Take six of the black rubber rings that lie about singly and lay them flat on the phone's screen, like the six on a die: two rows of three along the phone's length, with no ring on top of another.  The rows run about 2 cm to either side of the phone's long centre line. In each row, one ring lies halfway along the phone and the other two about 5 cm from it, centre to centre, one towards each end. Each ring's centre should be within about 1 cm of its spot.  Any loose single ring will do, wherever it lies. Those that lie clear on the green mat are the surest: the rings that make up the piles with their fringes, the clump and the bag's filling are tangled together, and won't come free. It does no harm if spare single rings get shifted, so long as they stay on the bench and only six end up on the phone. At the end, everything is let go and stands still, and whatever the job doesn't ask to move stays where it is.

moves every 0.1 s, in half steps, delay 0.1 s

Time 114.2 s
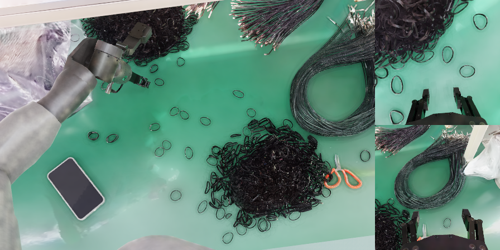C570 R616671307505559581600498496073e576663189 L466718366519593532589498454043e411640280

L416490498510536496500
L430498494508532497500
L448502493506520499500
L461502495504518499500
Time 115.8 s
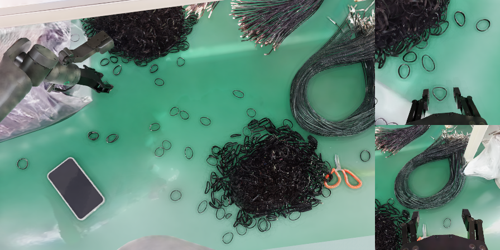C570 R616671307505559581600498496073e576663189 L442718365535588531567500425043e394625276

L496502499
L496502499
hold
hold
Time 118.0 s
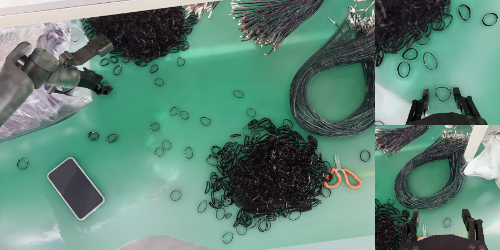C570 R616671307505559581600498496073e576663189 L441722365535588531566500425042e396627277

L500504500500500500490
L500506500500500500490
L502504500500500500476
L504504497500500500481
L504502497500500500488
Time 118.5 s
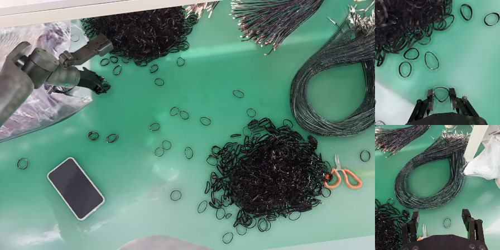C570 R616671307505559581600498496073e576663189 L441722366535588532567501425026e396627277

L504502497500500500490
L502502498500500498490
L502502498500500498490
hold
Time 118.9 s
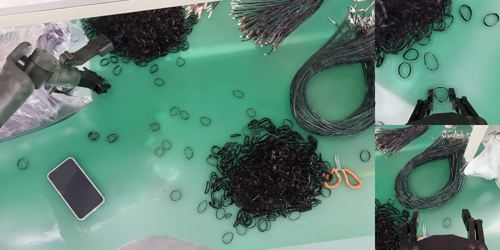C570 R616671307505559581600498496073e576663189 L441722366535588532567500425026e396627276

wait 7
L498490490
L497476484
L488468467
L486468452
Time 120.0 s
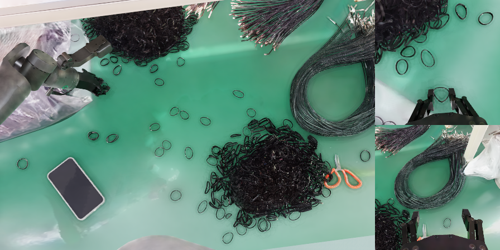C570 R616671307505559581600498496073e576663189 L440719362536588532567500426026e392624274

L481482436
L483490434
L482494432
L482496432
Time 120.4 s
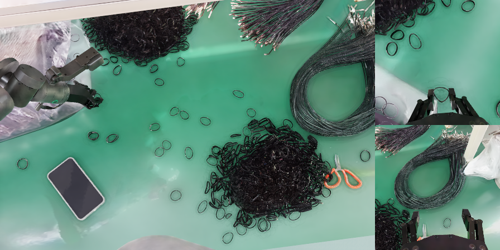C570 R616671307505559581600498496073e576663189 L437716349536588532567500426026e385615267

L482496432
L482496430498502502490
L480496428
L482496430
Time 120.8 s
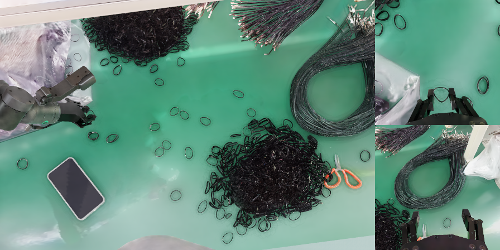C570 R616671307505559581600498496073e576663189 L433715336536588532566500425026e380604261

L480498428
L482498428
L480498428
L482496430
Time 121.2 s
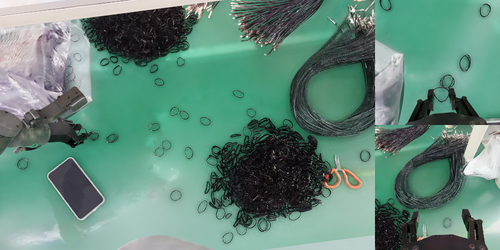C570 R616671307505559581600498496073e576663189 L430714322536588532566500425026e379593258

L482498430
L483498436
L488500455e507468507
L490504467e508480509
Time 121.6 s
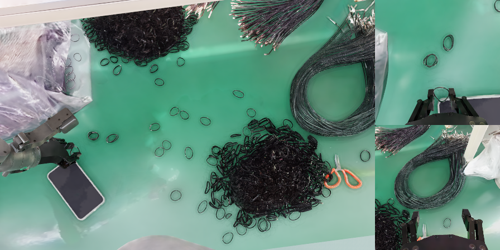C570 R616671307505559581600498496073e576663189 L427714310535588531566500425026e379586257

L493508469
L493510469
L494508477
L495504483
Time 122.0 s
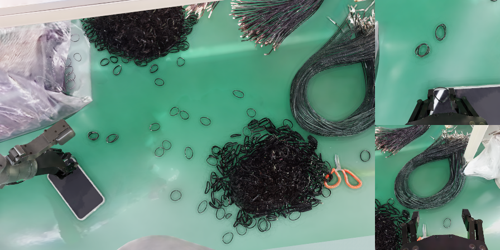C570 R616671307505559581600498496073e576663189 L425716305535588531566500425026e380583258

L496502490
L499504494
L499508496
L499510496
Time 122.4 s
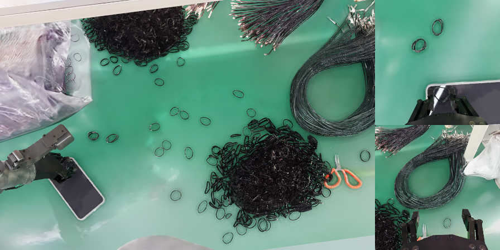C570 R616671307505559581600498496073e576663189 L425717303535588531566500425026e380584258

L497510496
L497510496
L500508498
L500502500500500500514
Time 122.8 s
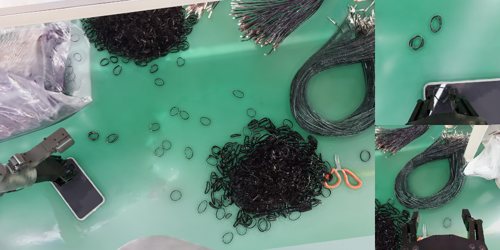C570 R616671307505559581600498496073e576663189 L425719302535588531566500425026e380585259

L500500502500500502509
L500500502500500502506
L503498504
L503498504
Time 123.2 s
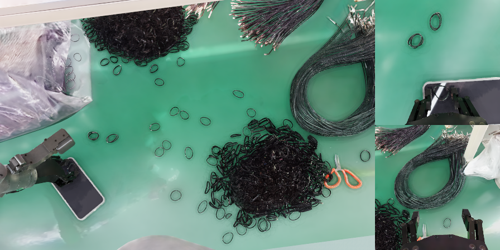C570 R616671307505559581600498496073e576663189 L424719302535589531566500425035e380585259

L503498504
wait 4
L507488505
L516478509
L536478522498506502500
L554484531495512507500
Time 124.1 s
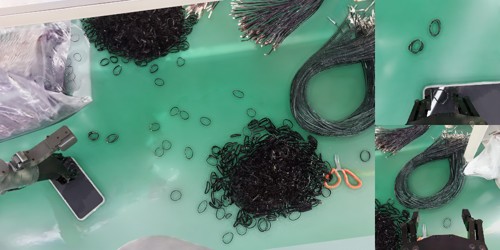C570 R616671307505559581600498496073e576663189 L427716303533590529565500424035e380586259

L568490539495516507500
L572494540497516507500
L570496541497514507500
L570496541497514507500
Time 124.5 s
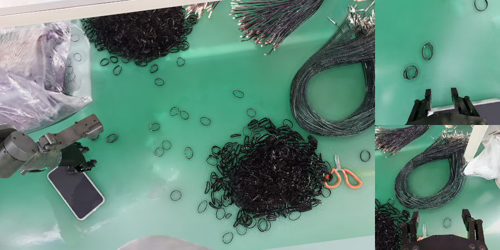C570 R616671307505559581600498496073e576663189 L440716310530593522556501417035e380596260

L568498541495514507500
L570498541495512507500
L570496543497512507500
L572496540497514507500
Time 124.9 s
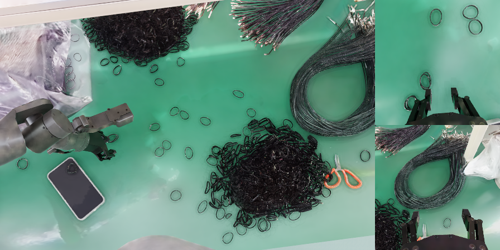C570 R616671307505559581600498496073e576663189 L453716317525596515547502412035e383614264

L570498541495514507500
L569500537493514507500
L567498537495512507500
L563498534495512507500
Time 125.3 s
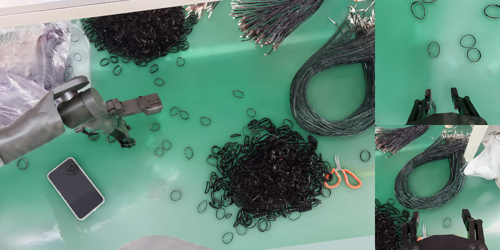C570 R616671307505559581600498496073e576663189 L466716324520598509538501407035e393626272

L543500523497508505500
L532504519497506505500
L525508514497506507500
L527506514497506505500
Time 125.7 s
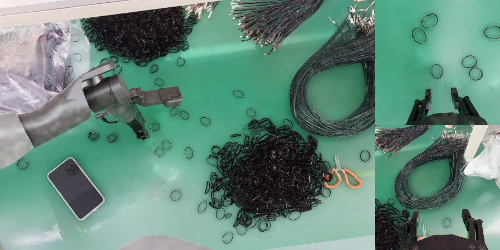C570 R616671307505559581600498496073e576663189 L474716329517598506533501405035e401630280

L522506510496506503500
L516506509
L511504506498502502500
L507508503e510492512
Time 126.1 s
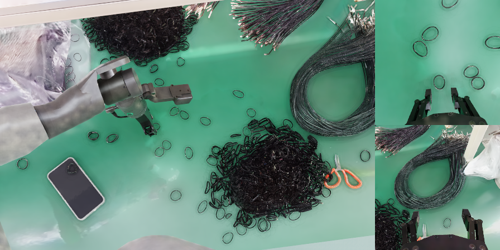C570 R616671307505559581600498496073e576663189 L477717331515599505530500405035e406630284

L504510501e506492511
L503512504
L504510501
L506512501
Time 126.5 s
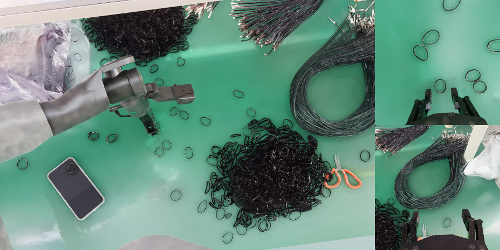C570 R616671307505559581600498496073e576663189 L478719331515599504530500405035e407630286

L502510502
L500506500
L498504498
hold
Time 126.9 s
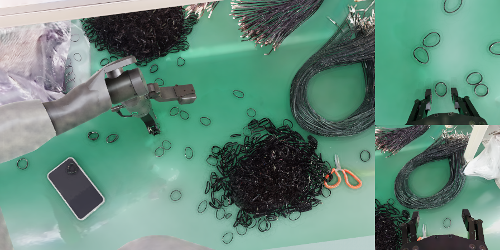C570 R616671307505559581600498496073e576663189 L479720332515599504530500405035e408631286

hold
L500508498
L500512498
L500514498
L500514498
L500512498
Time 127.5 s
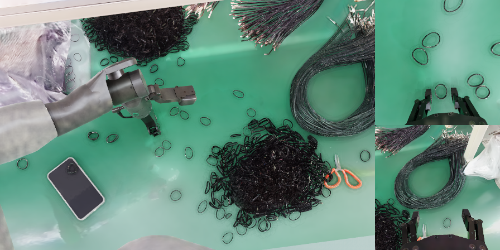C570 R616671307505559581600498496073e576663189 L479722332515599504530500405035e409631286

L498510498
L498508498500500500492
L498508498500500500492e499488506
L499506496500500500478e499488506
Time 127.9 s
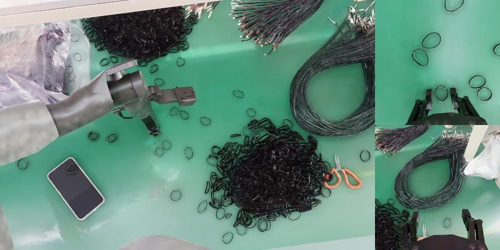C570 R616671307505559581600498496073e576663189 L479723332515599505530500405028e409631286

L497506494500502502482
L497504492498502500489
L499504492498500500490
L499504492498500500490
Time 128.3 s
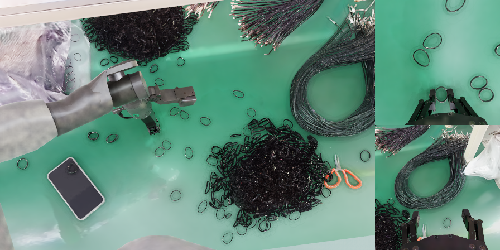C570 R616671307505559581600498496073e576663189 L479723332515599505529501404021e409630287

L497504494498500500490
L497504494
L499504494
L499504494
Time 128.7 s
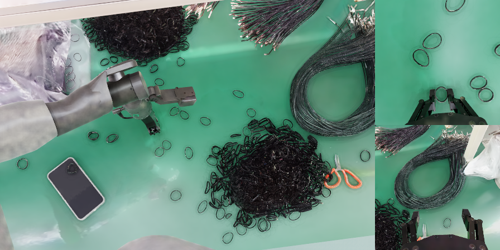C570 R616671307505559581600498496073e576663189 L479723332515599505529501404021e408630287

L499504494
L499504494
L499504494
L499504494
L499504494
L492492489
L487478486
L470470477500494500490
L458466469502488500490
L447480460500486500490
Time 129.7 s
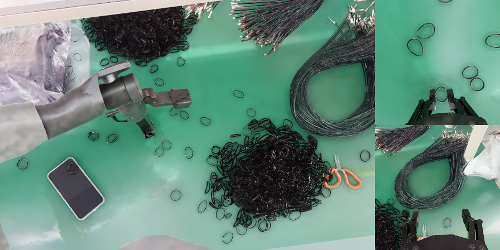C570 R616671307505559581600498496073e576663189 L473719327514599505533500406021e402628283

L448488456500486500490
L444492457502486500490
L446494455502486500490e450464458
L444494455500486500490e453454461
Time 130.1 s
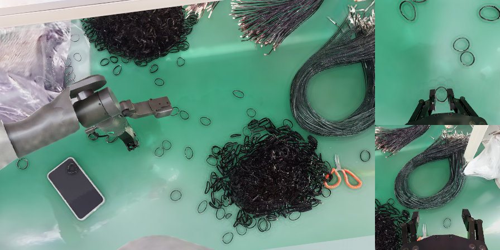C570 R616671307505559581600498496073e576663189 L463717318515599506543499410021e392624274

L442494455500486502490
L442494457500486500490
L442494455502486500490
L440494456502486502490
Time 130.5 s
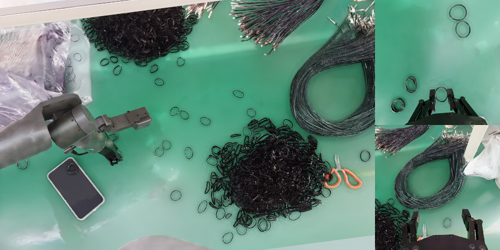C570 R616671307505559581600498496073e576663189 L451716308514599508552499415021e384614266

L441494453500486502490
L444494457500486502490
L447494460500488502490
L465496472500492500490
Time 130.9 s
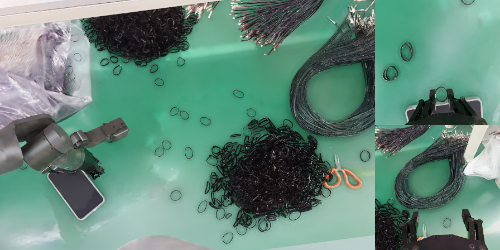C570 R616671307505559581600498496073e576663189 L441715299513599509561500420021e380602261

L470504477500494500490
L474508480500494500490
L474508480500494502490
L481506485500494502490
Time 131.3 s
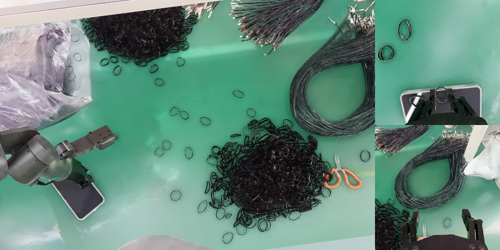C570 R616671307505559581600498496073e576663189 L435716295512599510564500423021e379596259

L484504487
L489502494
L493504497
L496508499
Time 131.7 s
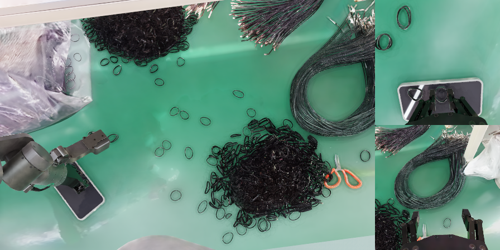C570 R616671307505559581600498496073e576663189 L433717293512599510565500424021e379594258

L496510499
L498510498
L498510500
L496506501
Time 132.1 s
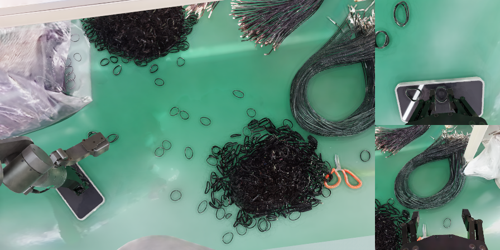C570 R616671307505559581600498496073e576663189 L432719292511599510565500424021e379595258

L498502502502498500514
L498500502500498500509
L498500502500500500506
L501498504
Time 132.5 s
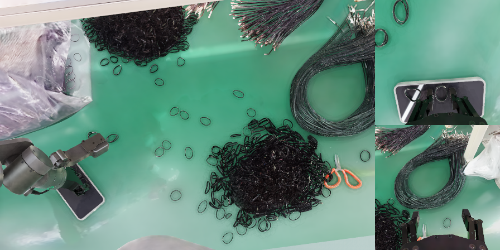C570 R616671307505559581600498496073e576663189 L432720292511599509566500425029e379595258

L501498506
L501498504
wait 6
L509490505
L515478507
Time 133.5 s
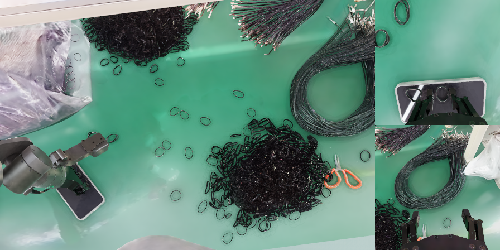C570 R616671307505559581600498496073e576663189 L433719292512599509566500425029e379596259

L538478520504500497515
L555484527505500495515
L568492531505500493510
L568496531505500493500
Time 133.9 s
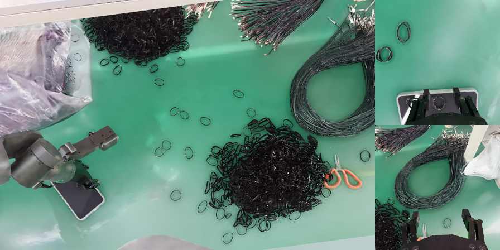C570 R616671307505559581600498496073e576663189 L442716297514598512566500425043e379600260

L567498533505500493500
L566500531505500495500
L567500533505500495500
L568500531505500493500
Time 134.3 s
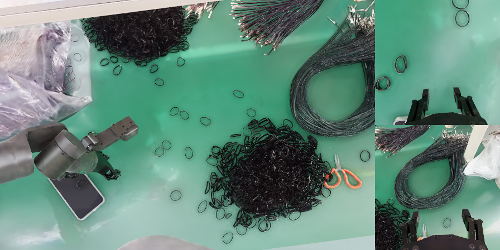C570 R616671307505559581600498496073e576663189 L455716303518597515566500425043e382611264

L565498534507500493500
L564498532505500493500
L566500529505500495500
L566500531505500495500e533560517
